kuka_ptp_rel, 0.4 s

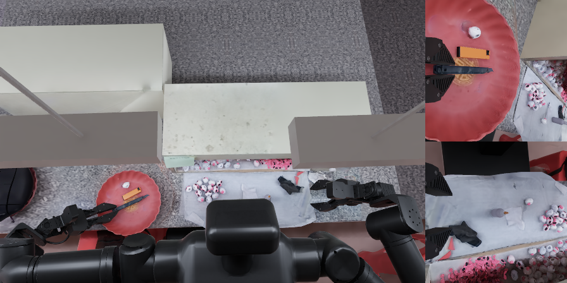R joints 72 -42 -61 -150 -7 20 82, 181 -316 159, 4 42 -91, 100 -9 0, 49. L joints 146 83 70 -77 50 -60 -35, 173 432 40, 32 -70 -64, -91 -42 0, 15. Camera 50 54 1283, 30 -1 -95, -4 -100 0

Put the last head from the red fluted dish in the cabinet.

R: PTP_REL {A1 0.19, A2 -0.08, A3 -0.12, A4 0.01, A5 -0.13, A6 -0.02, A7 -0.17}
R: GRIP(50.3)
L: PTP_REL {A1 -0.03, A2 -0.13, A3 0.09, A4 -0.33, A5 -0.47, A6 0.20, A7 0.32}
L: GRIP(28.7)
